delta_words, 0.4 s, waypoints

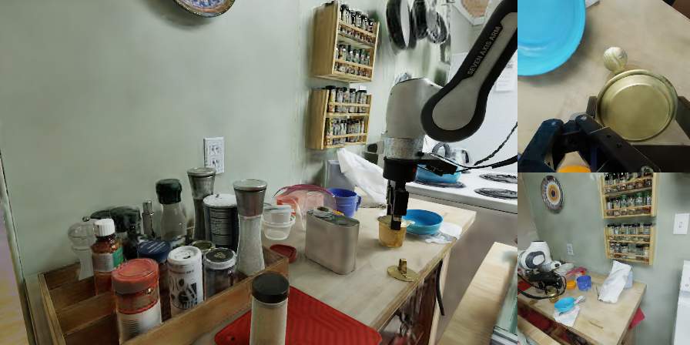R 347 262 653, 0 100 -1, -32 -1 -95, 74. Camera 321, 0 20 98, 100 -1 0

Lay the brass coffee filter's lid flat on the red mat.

R left 3 up 20 near 4 close 40
